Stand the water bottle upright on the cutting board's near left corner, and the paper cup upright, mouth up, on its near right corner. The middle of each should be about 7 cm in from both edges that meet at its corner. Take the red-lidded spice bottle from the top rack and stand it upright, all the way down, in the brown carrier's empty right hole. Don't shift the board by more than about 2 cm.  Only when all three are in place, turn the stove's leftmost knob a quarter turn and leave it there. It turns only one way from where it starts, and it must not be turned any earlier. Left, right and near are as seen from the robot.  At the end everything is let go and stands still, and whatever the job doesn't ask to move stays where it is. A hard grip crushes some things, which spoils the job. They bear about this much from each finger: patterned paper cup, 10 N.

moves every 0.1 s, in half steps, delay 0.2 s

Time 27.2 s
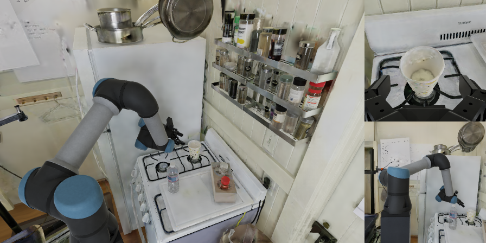C533 R507708512582556513516500401085

R544578515500500490500
R550568511501500493500
R554548510
R552536508
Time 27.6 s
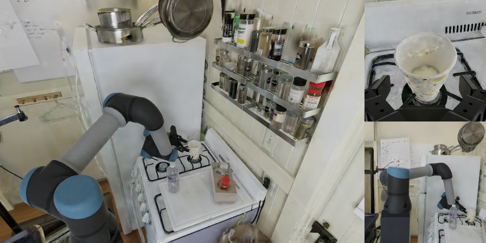C533 R515722515585551514516500401085

R545520505
R537514504
R524508501
R517508501
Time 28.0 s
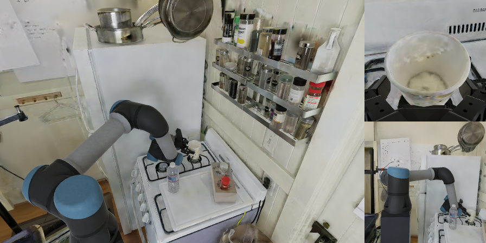C533 R523726516585551513515500401085

R507506498
R504506498
R503504500500500497495
R503504500500500497495
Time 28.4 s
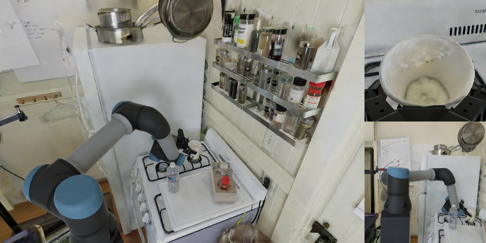C533 R525727516585551513515500401085

R501502498500500500495
hold
hold
hold
